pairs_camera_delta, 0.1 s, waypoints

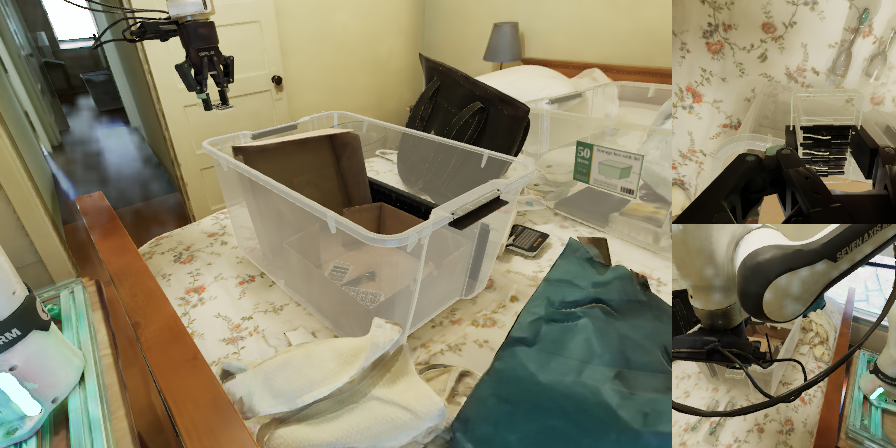R -262 -264 887, 14 90 41, 57 -41 71, 43. Camera 538, -5 -86 -51

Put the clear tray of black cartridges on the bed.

position x=-21 y=+60 z=+60 rotation rx=+1.8 ry=+8.4 rz=+3.2 grip=-40
